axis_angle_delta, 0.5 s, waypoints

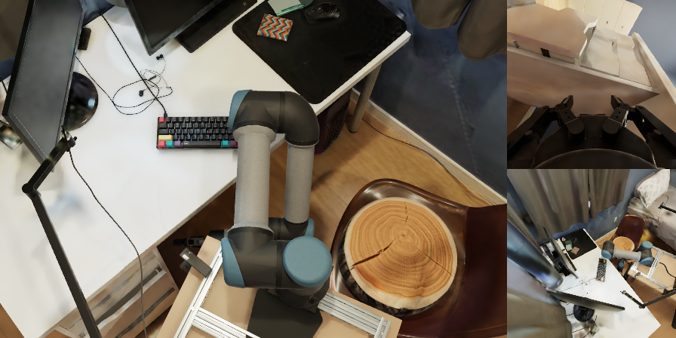R 414 -3 -209, 90 44 1, -12 23 96, 78. Camera -20 354 1603, 16 -35 -92, -91 -41 0

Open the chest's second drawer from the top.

position: -4.3 10.9 -3.6; rotation: -0.10 0.24 0.97 36.5
